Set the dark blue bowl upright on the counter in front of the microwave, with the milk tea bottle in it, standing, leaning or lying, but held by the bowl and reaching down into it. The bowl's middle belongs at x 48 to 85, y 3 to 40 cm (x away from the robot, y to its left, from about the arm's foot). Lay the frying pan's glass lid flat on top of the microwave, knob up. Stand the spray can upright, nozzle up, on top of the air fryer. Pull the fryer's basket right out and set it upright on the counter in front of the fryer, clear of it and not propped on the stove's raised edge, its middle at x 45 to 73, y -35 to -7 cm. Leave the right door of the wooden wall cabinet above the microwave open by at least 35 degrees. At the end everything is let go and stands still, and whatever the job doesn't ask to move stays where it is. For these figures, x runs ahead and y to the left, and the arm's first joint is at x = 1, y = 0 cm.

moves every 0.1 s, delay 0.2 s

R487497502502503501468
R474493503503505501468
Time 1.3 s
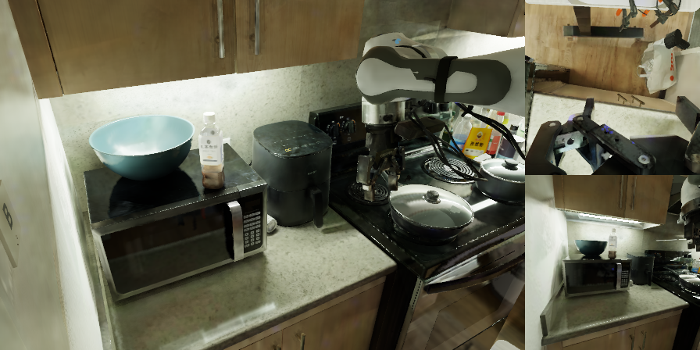C529 R570609425507596474422489438088e619540337

R452487506506510503472
R435482509508514504482
R423478511509518505491
R418477513509520505500
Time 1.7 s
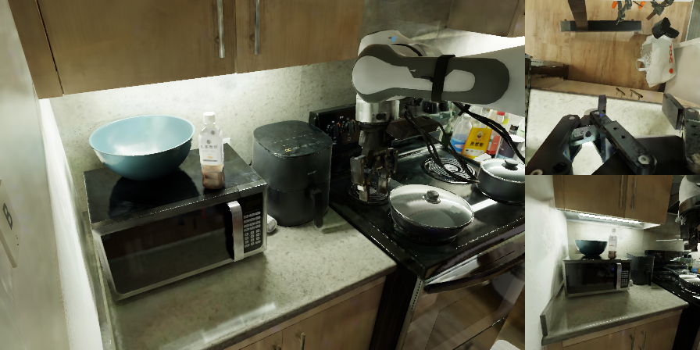C529 R563607426504597477419490442060e618540337

R417477514509522506500
R417477515509523506500
R417477516508524507500
R417477516508524507500
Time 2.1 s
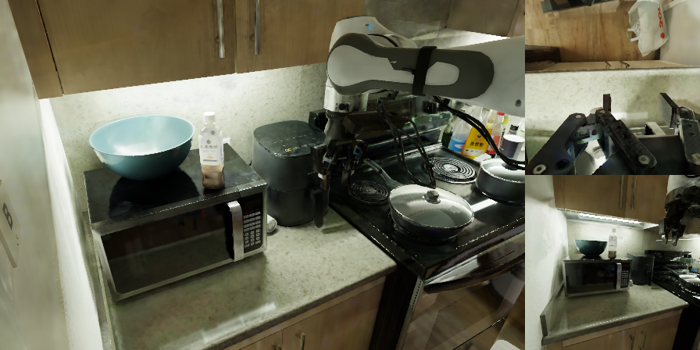C529 R543602427496599487411490454056e614540339

R416477516507525508500
R416477517507526508500
R416479520506528509500
R417481524506528510500
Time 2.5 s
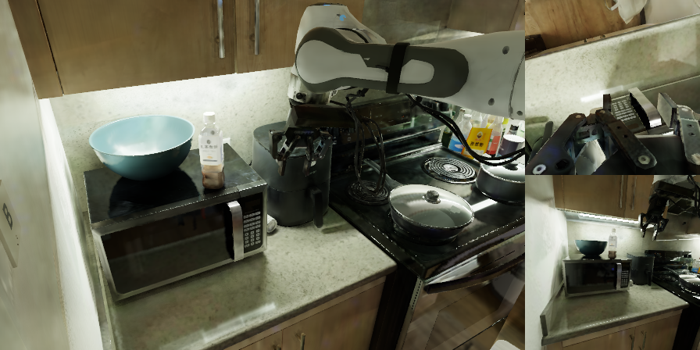C529 R515594431486599500403486478056e607541344

R418485531507529511500
R419487535507530513500
R421491540506531515500
R422493544505531517500
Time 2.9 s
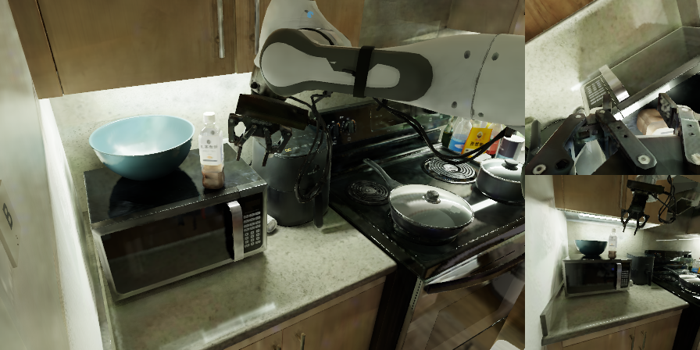C529 R491589436475596512403475504056e598544350

R425497549505531518500
R427499552505530519500
R434502552505528519500
R440503551505526519500
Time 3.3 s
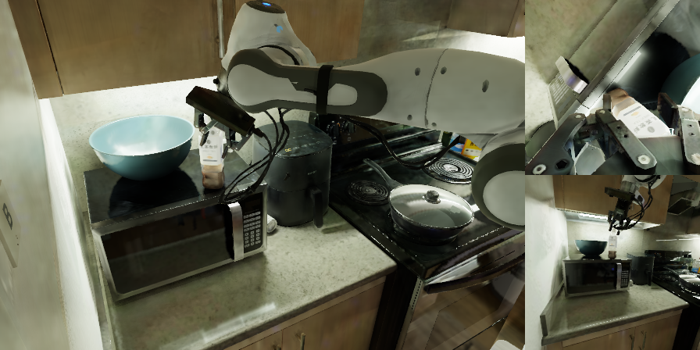C529 R469587447464590526415457531056e587550358

R450503546504522516500
R458502540504519514500
R467500532503514511500
R474499526503511509500
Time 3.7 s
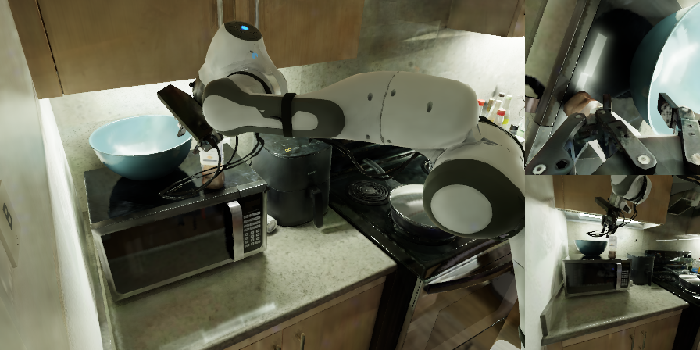C529 R454589459457582538432443547056e577557364

R483497518502507506500
R490496512502505503500
R494496507502503502500
R496496504502503501500
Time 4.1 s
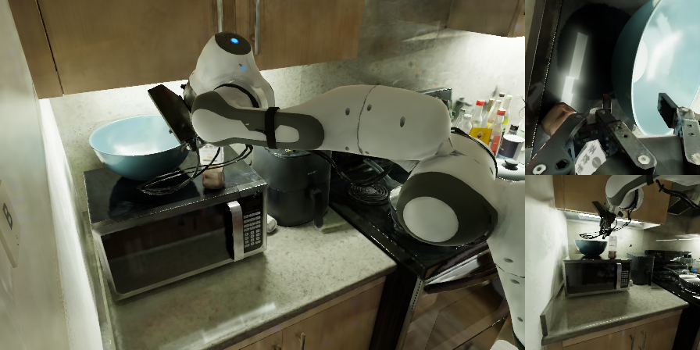C529 R446590466454577544444436553056e571563367

R497498503
R497499503
R498500503
R498500502
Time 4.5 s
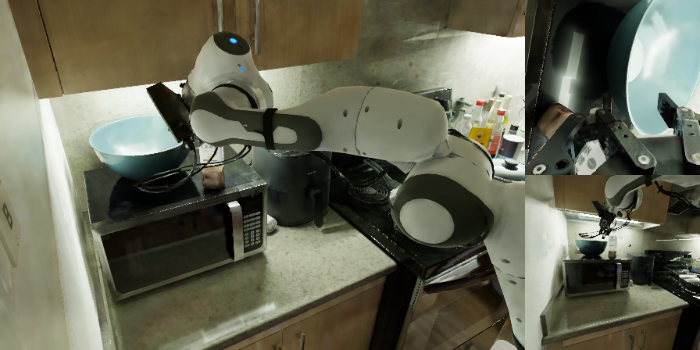C529 R446589467453576546446435553056e570564368

R499500502
hold
hold
hold
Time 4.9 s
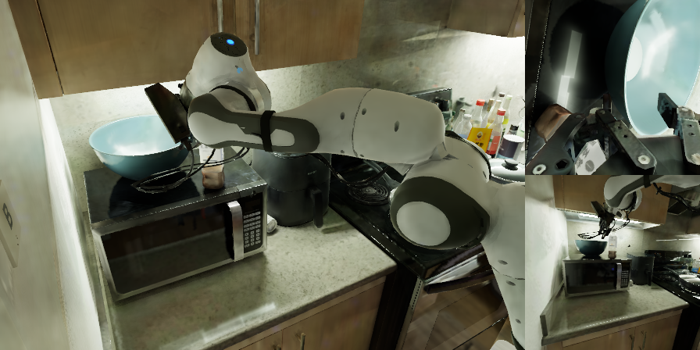C529 R445589468454575547447434553056e569565368

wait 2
R496511500
R492521501499499500500
R485532508
R480539514
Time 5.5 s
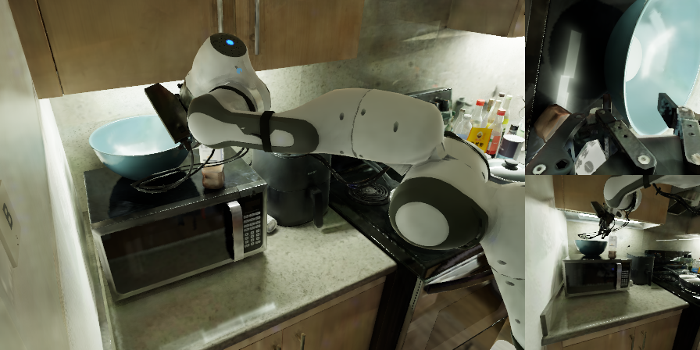C529 R444590468454575547447434553056e569566368

R479535517
R480529518
R486516514
R492505510
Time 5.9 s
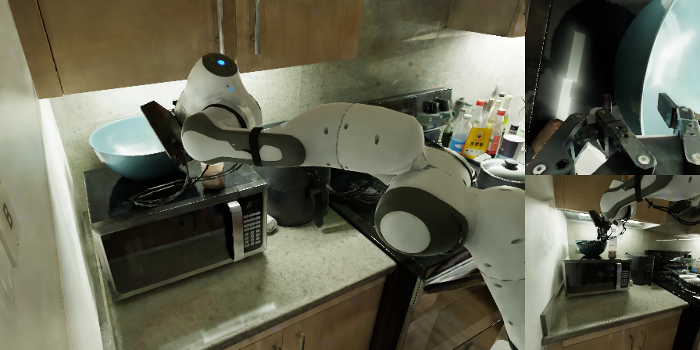C529 R440601471455576546446435554056e565571371

R496498506
R499495504
R501498502
R501501500
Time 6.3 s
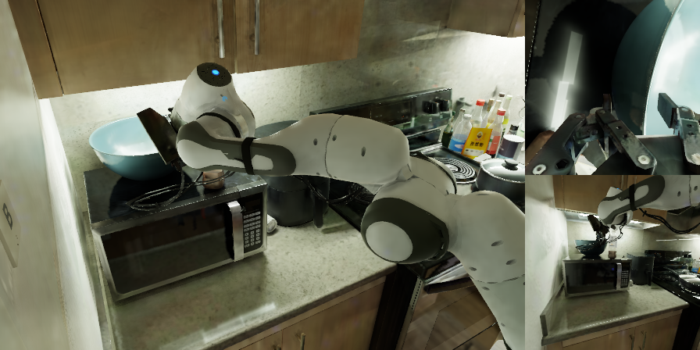C529 R437604473454575547446434553056e562577373

R501504498
R501504497
R501503496
R501502497
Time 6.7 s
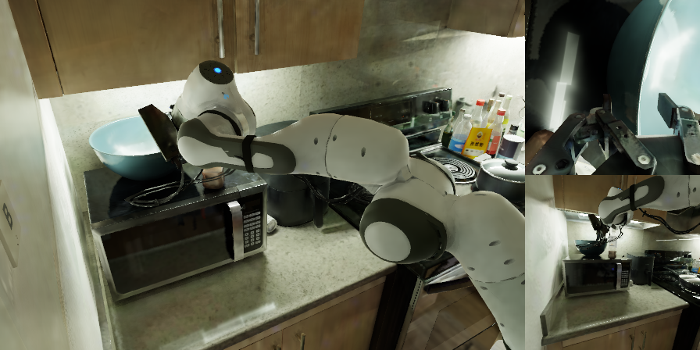C529 R437603474453575547448434554056e562577374

R501501497
R501500498
hold
hold
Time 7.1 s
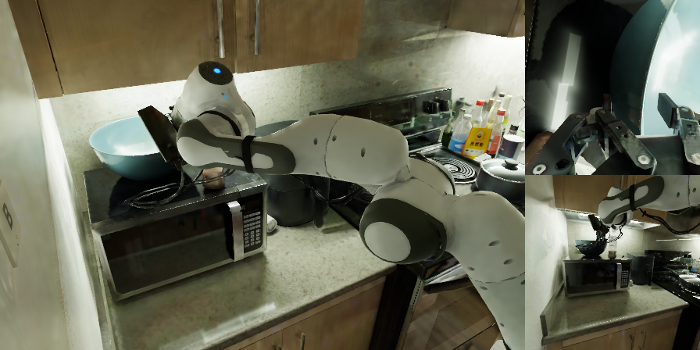C529 R437604474453575546447434554056e562578374

hold
hold
hold
hold
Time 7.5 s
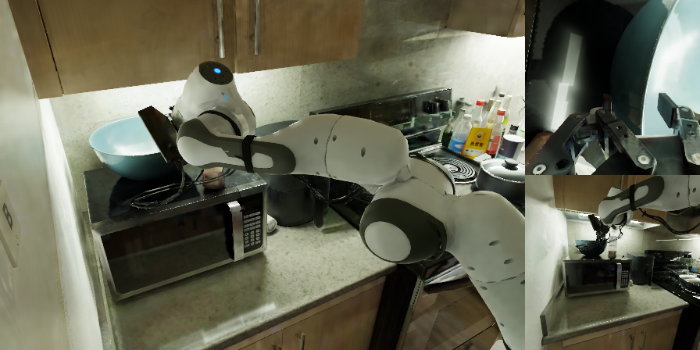C529 R437604474453576546447435553056e562578374

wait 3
R501500500500500500460
R501501500500500500460
R501501500500500500460
R501501500500500500460
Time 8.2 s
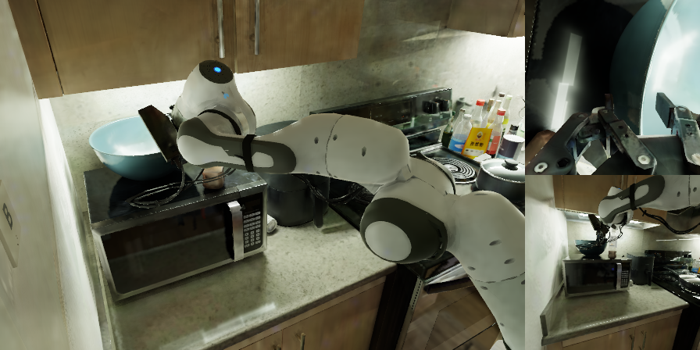C529 R437604474453576546447435553047e562577374

R500501500500500500468
R500501500500500500478
R499497501501500501484
R498494501502500501486
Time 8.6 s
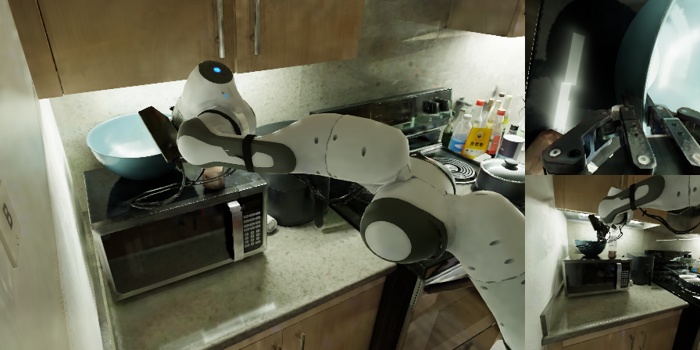C529 R437605473454577545446436554015e562577374

R498494501502500501488
R498494501502500501488
R498494501502500501488
R498495501
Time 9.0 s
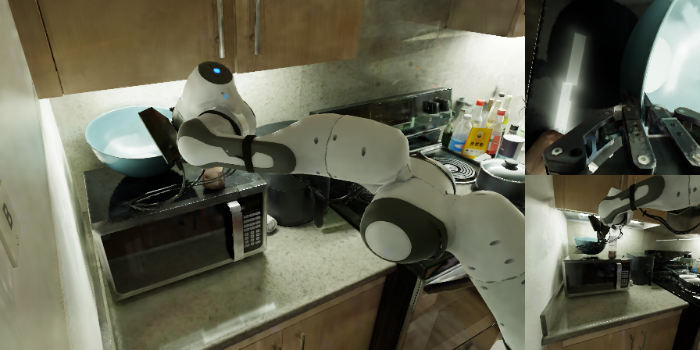C529 R438605473455577545446436554012e562577374

R499497501
hold
hold
R495498487500498499490
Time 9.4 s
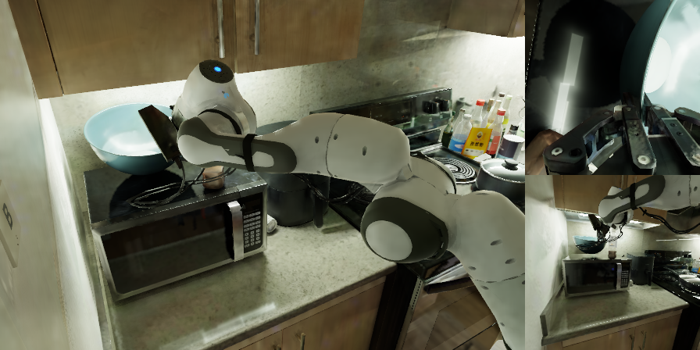C529 R437604473453576546446435554012e562577374

R490495474499497498490
R490491451497494496490
R492488433495492494490
R513490421493492492490
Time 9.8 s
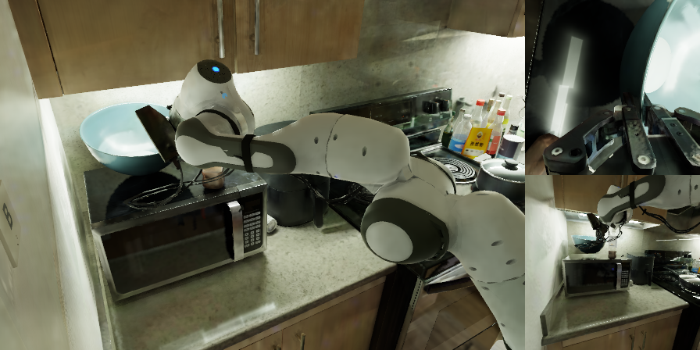C529 R435603470452576545445435552012e562576372

R533493418493492490490
R551497418492493489490
R563500418492493488490
R566502414492492488490
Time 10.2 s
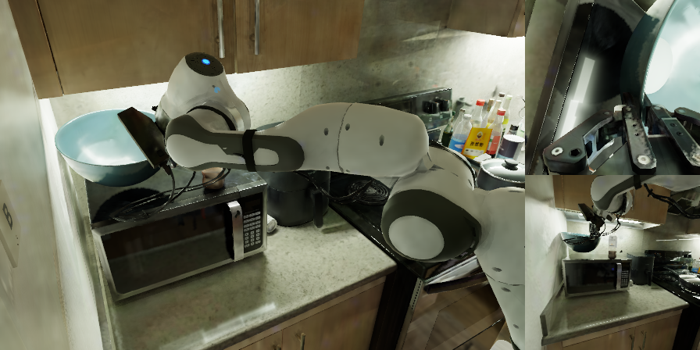C529 R433599450452579538439439550012e566566364

R566503412493491488490
R566504413493491488490
R565503415493491489491
R563503417493491490492
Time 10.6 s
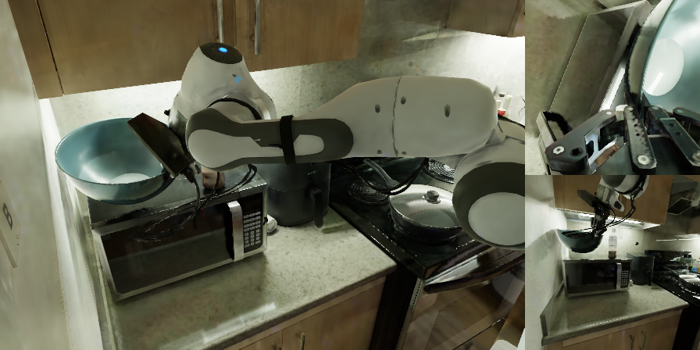C529 R448597428457585530429448548009e582551353

R562502418493491490492
R562510422493490490492
R561518426493490491492
R555539442494492492493
